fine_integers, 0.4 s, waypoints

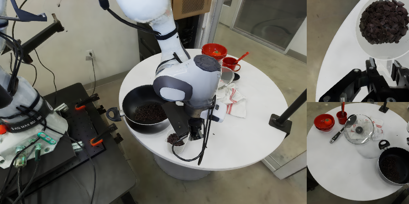R 448 -281 69, -1 -2 -100, 27 96 -2, 26. Camera 158 -479 634, 36 57 -74, 82 -57 -4
44797,-28148,6854,-4307,-31031,310,2571

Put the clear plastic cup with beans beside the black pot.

44877,-27617,6860,-4048,-31068,-6,36
